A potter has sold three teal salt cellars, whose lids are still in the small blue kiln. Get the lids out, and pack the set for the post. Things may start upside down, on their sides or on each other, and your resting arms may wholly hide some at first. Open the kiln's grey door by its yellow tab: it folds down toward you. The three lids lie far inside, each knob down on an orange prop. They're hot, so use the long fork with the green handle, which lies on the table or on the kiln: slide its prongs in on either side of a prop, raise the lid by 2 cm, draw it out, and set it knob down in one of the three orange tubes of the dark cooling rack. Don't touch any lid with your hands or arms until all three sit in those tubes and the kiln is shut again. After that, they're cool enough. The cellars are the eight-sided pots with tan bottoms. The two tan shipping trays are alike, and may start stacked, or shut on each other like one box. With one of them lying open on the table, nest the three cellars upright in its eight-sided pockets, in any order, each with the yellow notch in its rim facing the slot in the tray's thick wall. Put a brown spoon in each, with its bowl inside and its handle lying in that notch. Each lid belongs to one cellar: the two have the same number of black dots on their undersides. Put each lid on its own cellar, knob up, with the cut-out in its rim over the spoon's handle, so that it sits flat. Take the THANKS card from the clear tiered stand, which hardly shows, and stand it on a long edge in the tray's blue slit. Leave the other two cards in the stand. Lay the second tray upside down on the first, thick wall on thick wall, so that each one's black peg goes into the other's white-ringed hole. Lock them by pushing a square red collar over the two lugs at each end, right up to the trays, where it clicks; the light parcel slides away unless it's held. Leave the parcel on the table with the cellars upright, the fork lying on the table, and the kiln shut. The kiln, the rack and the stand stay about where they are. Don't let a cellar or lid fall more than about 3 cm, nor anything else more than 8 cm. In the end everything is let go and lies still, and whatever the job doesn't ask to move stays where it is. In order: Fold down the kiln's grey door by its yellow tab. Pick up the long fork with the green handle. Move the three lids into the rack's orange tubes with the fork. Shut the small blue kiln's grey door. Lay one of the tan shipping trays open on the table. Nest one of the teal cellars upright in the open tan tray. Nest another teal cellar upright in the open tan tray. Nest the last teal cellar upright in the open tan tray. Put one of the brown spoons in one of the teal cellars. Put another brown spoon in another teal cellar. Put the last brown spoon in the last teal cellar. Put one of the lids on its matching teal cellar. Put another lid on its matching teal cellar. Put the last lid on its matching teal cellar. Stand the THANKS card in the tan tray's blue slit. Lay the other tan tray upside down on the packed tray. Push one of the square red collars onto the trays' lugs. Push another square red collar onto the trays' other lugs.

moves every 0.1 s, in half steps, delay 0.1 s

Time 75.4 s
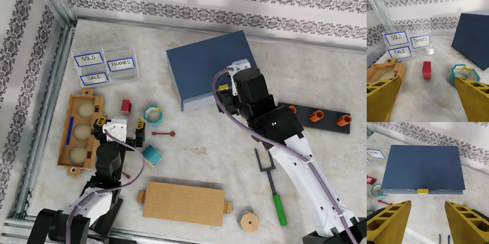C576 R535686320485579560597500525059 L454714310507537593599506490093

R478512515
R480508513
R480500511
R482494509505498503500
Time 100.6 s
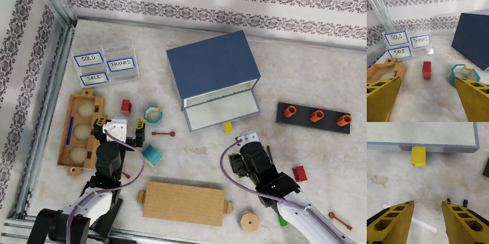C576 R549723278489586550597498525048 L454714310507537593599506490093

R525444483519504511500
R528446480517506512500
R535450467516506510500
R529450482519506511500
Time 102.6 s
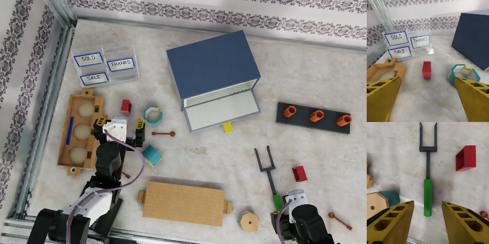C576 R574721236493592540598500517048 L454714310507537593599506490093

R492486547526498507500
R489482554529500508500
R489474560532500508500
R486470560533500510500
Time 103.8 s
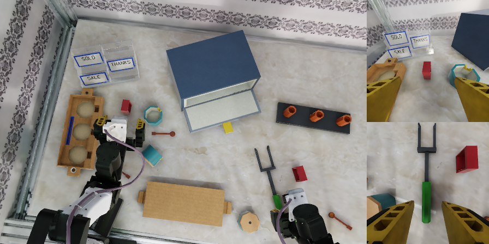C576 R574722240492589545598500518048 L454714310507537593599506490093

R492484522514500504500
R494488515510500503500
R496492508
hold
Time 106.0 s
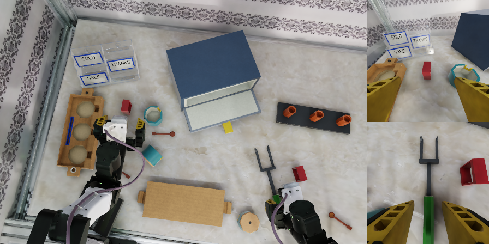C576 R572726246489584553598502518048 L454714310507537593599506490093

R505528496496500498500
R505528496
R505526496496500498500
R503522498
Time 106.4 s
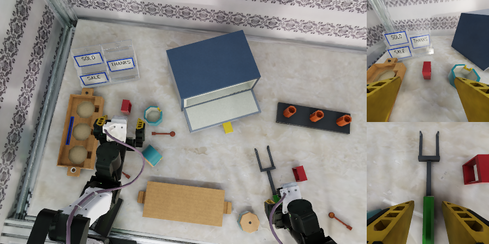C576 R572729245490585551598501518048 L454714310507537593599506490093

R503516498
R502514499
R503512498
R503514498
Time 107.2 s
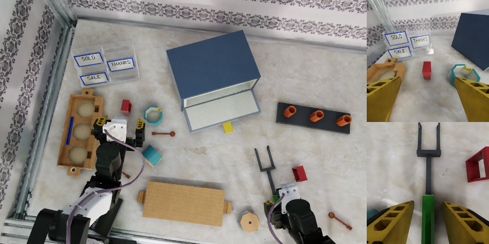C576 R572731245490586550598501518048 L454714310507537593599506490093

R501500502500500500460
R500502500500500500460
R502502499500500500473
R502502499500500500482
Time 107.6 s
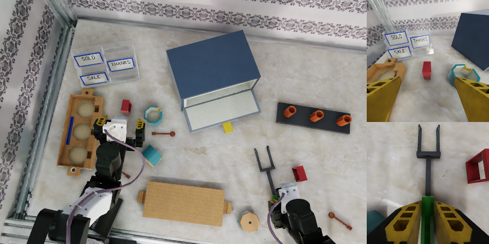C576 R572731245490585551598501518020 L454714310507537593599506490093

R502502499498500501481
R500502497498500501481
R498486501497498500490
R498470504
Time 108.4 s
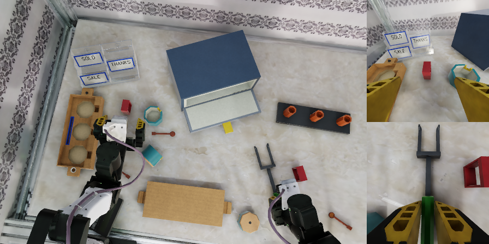C576 R572730249490587548598500520020 L454714310507537593599506490093

R476470585509490505490
R479470583509492505490
R481472573511494504490
R483476562511494504490
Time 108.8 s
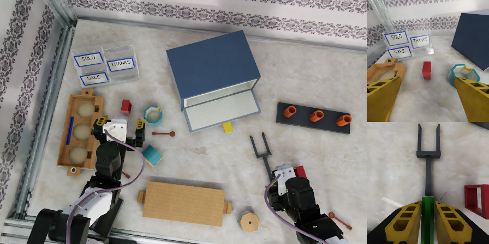C576 R571730258489587547597500523020 L454714310507537593599506490093

R485482555511496504490
R487484551511498504490
R489482541511498504490
R491486530508500504490
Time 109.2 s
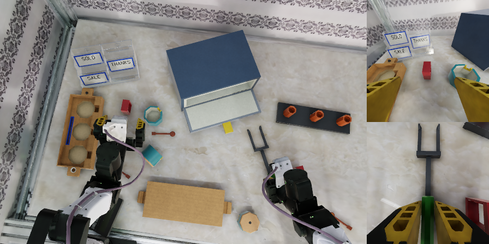C576 R570731263488587549597500524020 L454714310507537593599506490093

R492490522505500503490
R492496519
R494500515502500503490
R494500512
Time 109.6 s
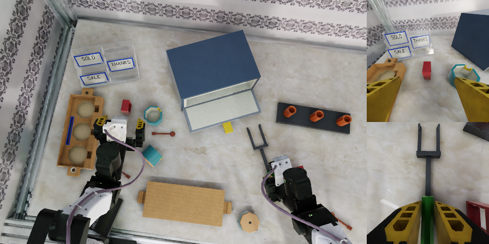C576 R570731264488586550597500524020 L454714310507537593599506490093

R496500508
R497498505
R497498505
R497498505
R497498505
R497498505
R497498505
R497498505
R497498505
R497498505
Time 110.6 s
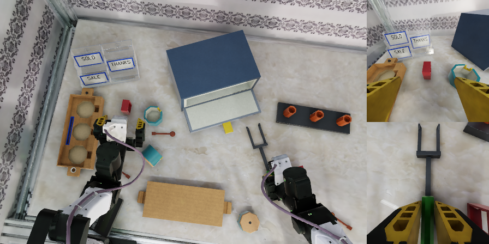C576 R569731265487586550597500524020 L454714310507537593599506490093

R498498504
hold
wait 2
R498498501500500500529
R498498501500500500529
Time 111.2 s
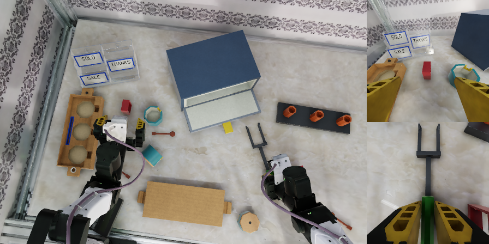C576 R569731265487586550597501524024 L454714310507537593599506490093

R500498500500500500523
R500494503
R500494503
R500494503
R498478514518502504500
R496462524533502507500
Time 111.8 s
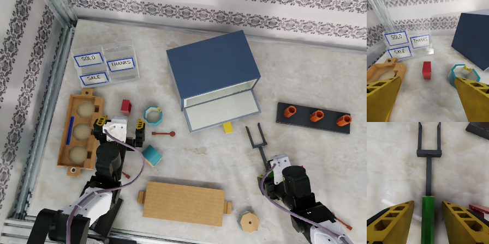C576 R569732265486586550597501525048 L454714310507537593599506490093

R497454522546502510500
R499456511551502513500
R500464503553500512500
R500466500554500513500
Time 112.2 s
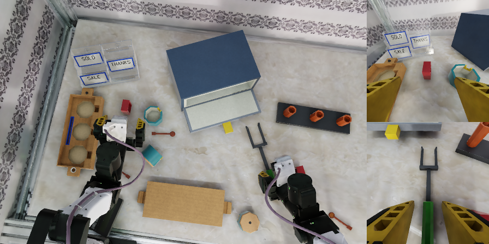C576 R569727267482572567597501525048 L454714310507537593599506490093

R499468498550500512500
R499466498550500512500
R499470498537500509500
R500478500525502506500
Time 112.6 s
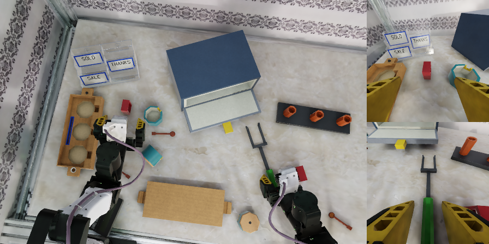C576 R569726265479558579597501525048 L454714310507537593599506490093

R500488497515502503500
R501502489508502501500
R504516479
R504522479
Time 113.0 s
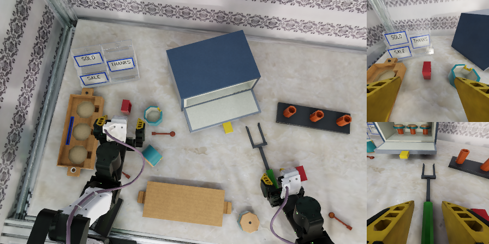C576 R569724265478553582597501525048 L454714310507537593599506490093

R505518483
R503510488
R504506489
R504506489
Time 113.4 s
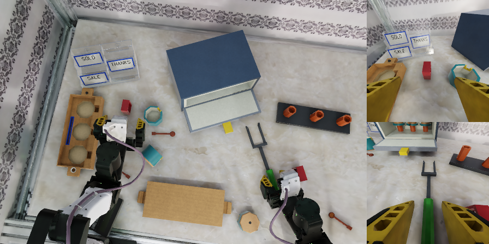C576 R569725265478553582597501526048 L454714310507537593599506490093

R503508488
R504510486
R504508489
R503504495
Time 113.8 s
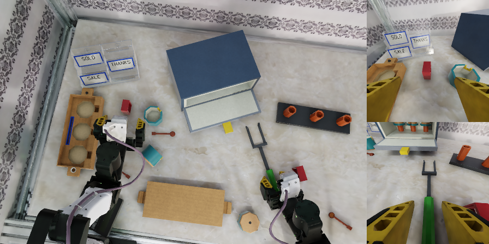C576 R569726263478553582597500525048 L454714310507537593599506490093

hold
hold
hold
hold
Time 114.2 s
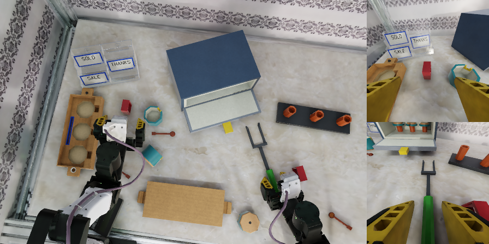C576 R569726263479552583597500524048 L454714310507537593599506490093

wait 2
R497500510504500502500
R496500521510500503500
R495496519510500503500
R495494517510500503500
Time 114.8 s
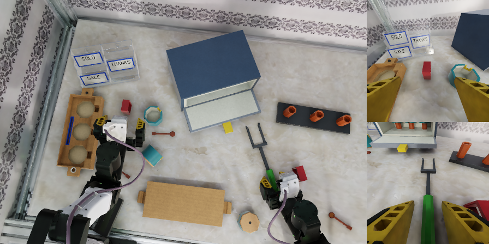C576 R569729264479554582597500524048 L454714310507537593599506490093

R497490515508500504500
R499502508
R499508506500500500500
R500508503
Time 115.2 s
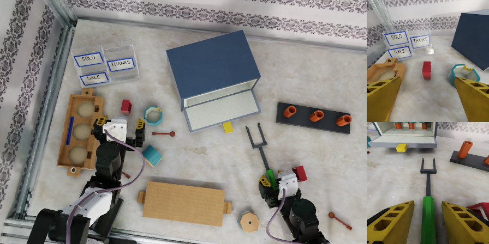C576 R569729265479552583597500524048 L454714310507537593599506490093

R500510503498500501500
R500508503
R500502503
R499498506
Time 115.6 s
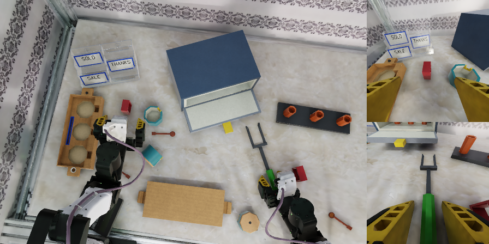C576 R569732265479553582597501524048 L454714310507537593599506490093

R501496504
R500498503
R500498503
hold
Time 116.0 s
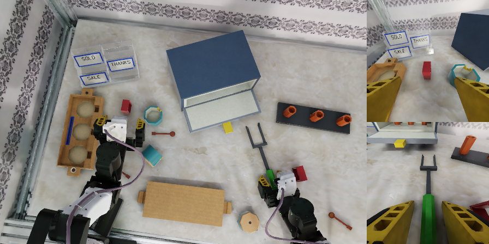C576 R569731265479553582597501524048 L454714310507537593599506490093

hold
hold
R500500503499500498460
R498498501499500498460
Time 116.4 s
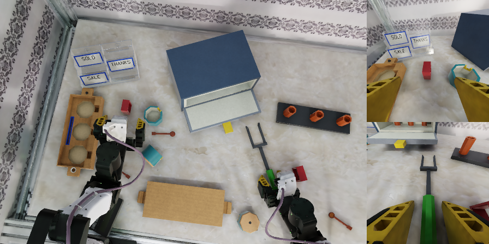C576 R569731265479553582597501524027 L454714310507537593599506490093

R498500501500500500473
R501500502500500500481
R501498502500500500481
R500498503500500500481
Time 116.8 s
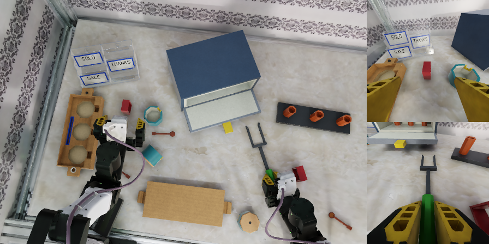C576 R569731265479553582597501524020 L454714310507537593599506490093

R500494497
R501488494
R504482492
R503476490497500500490
R504474489
R503476490
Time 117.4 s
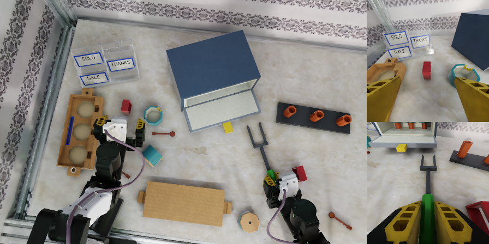C576 R569727264479552583597501524020 L454714310507537593599506490093

R502476493
R501474494
R500466500500500500490
R498462504
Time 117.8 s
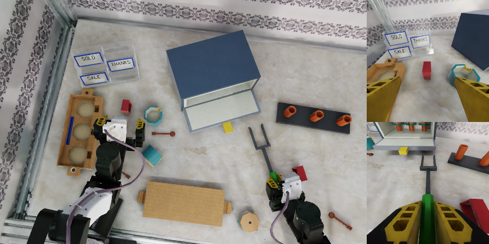C576 R570723262479553582597501524020 L454714310507537593599506490093

R494456515
R489446524
R482436542500498500490
R478434553
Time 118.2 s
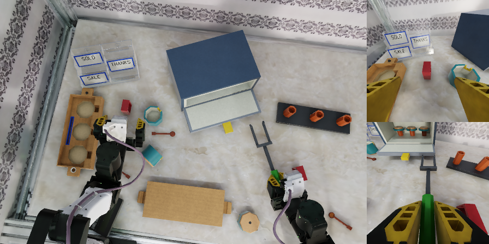C576 R569717265479554582597501524020 L454714310507537593599506490093

R473436562500496500490
R468442566
R466464557499494498490
R469478548500494500490
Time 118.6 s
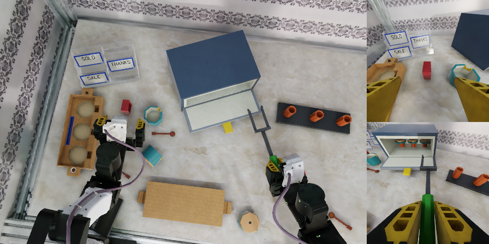C576 R565708276479554582597501525020 L454714310507537593599506490093

R476490537503494500490
R478490533503494500490
R480480529507496502490
R478474530510496503490
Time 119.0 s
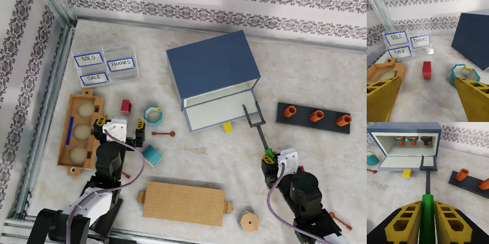C576 R564710279479557579597501525020 L454714310507537593599506490093

R478476527510496503490
R480482529508496501490
R479480532510496503490
R478478533510494503490
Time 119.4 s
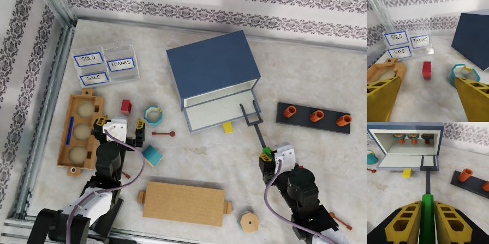C576 R563712280479559578597501526020 L454714310507537593599506490093

R479474532512494503490
R481470528514496504490
R481468525514496504490
R483468524514496504490
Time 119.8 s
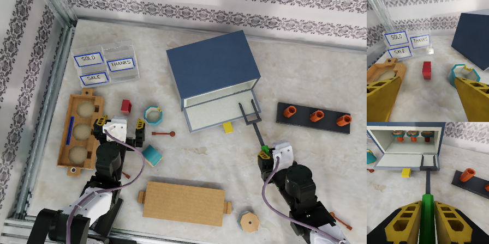C576 R562713281479560577597501526020 L454714310507537593599506490093

R483468524512496503490
R483470521512496503490
R486472518512496503490
R491482512508498501490
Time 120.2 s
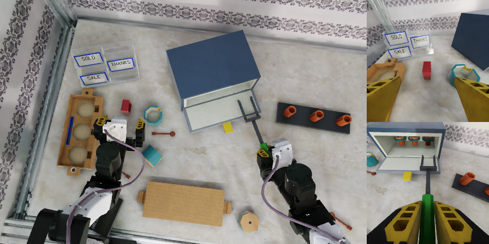C576 R561710284477556580596501527020 L454714310507537593599506490093

R497492505
hold
hold
hold
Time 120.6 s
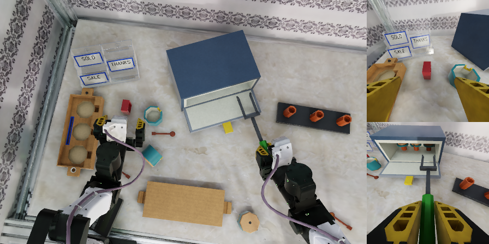C576 R560709284477554581596501527020 L454714310507537593599506490093

hold
R499504511
R500506526
R496506537
R495502539500498500490
R497500541
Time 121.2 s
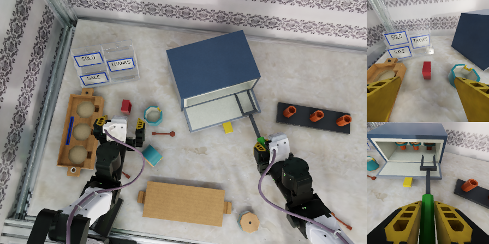C576 R558710289477556580596501528020 L454714310507537593599506490093

R498502540
R502512534500500500490
R505520529
R508526527497502500490
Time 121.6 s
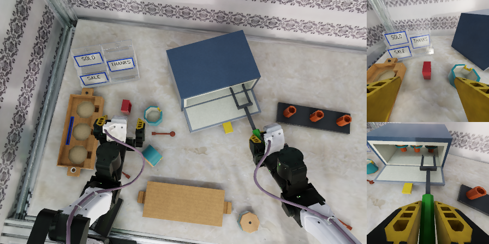C576 R556712294475556579596501529020 L454714310507537593599506490093

R507528525
R507528525497502500490
R507528525
R508524527497502500490
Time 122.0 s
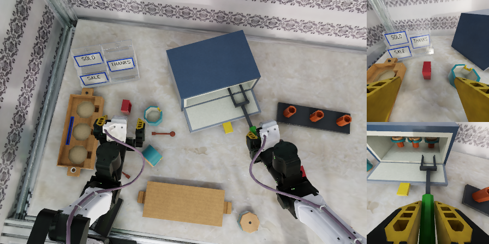C576 R555716298475557578596501529020 L454714310507537593599506490093

R508526527
R508526527493504498490
R508528527492504496490
R508526527490504497490
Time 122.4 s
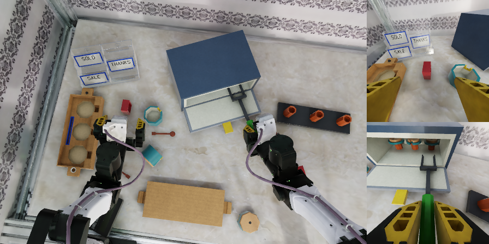C576 R553717304475556579596501529020 L454714310507537593599506490093

R509526524490504497490
R509526524490504497490
R510526523489504496490
R510524525489504496490
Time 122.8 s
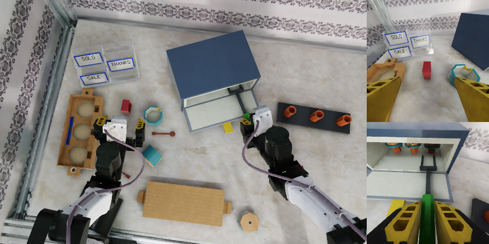C576 R551718310475555580596501529020 L454714310507537593599506490093

R510524525489504496490
R511526524489504496490
R512528521489504496490
R509526524490502497490
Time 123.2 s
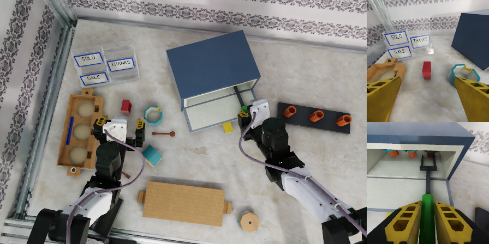C576 R551718316476555580596501528020 L454714310507537593599506490093

R504522525492500499490
R501520524492500499490
R501520520490500497490
R503522510490498497490
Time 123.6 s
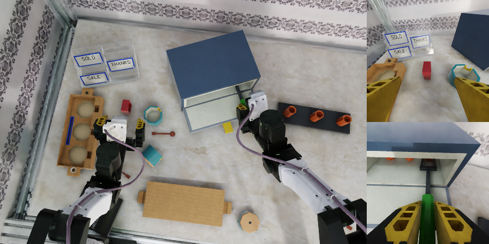C576 R549717321476554581596501528020 L454714310507537593599506490093

R507524505489500499490
R507526502489500499490
R507524502489500499490
R507522502490500497490
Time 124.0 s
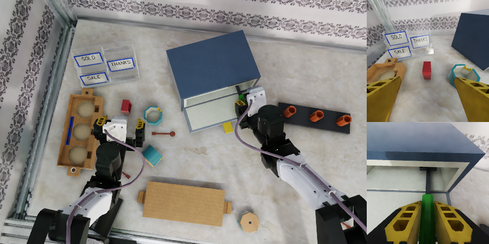C576 R549717324476554581596501528020 L454714310507537593599506490093

R507522505492500499490
R506520508492500499490
R510522503492500499490
R510522497490500497490
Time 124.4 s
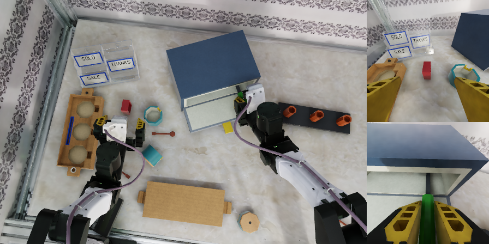C576 R548716326476553581596501528020 L454714310507537593599506490093

R509524493490498497490
R509524493490498497490
R509524493490500497490
R509524493490498497490
R508524491490498497490
R507520492492500499490
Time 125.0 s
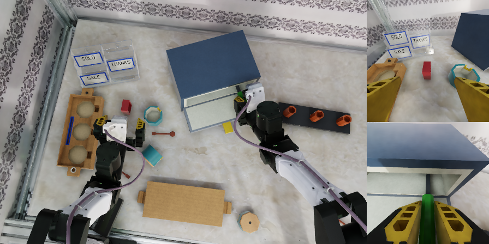C576 R548717326476555580596501528020 L454714310507537593599506490093

R506514495
R505512496
R505510496
R505510496
R503510495
